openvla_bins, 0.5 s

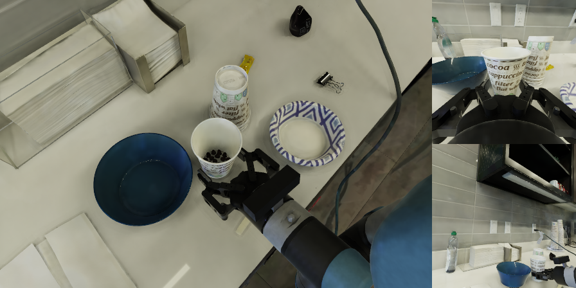R 6 35 551, -61 -53 59, 77 -57 28, 73. Camera 548, -2 -45 -89

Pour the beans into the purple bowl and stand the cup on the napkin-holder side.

124 125 131 128 128 128 218
